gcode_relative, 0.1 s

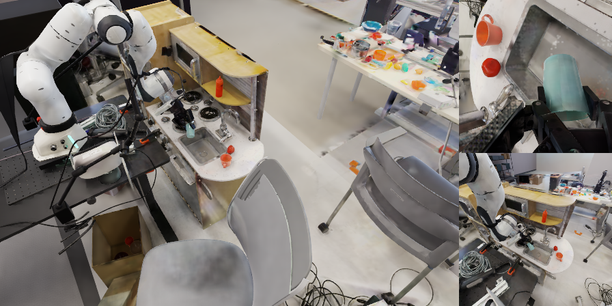R 539 -75 77, 20 -67 -72, -48 57 -67, 46. Camera 96 -1190 1118, 36 59 -72, 85 -53 0

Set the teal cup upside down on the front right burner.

G91 G1 X-1.0 Y13.2 Z-0.8 A-1.7 B5.7 C6.7 S5.9
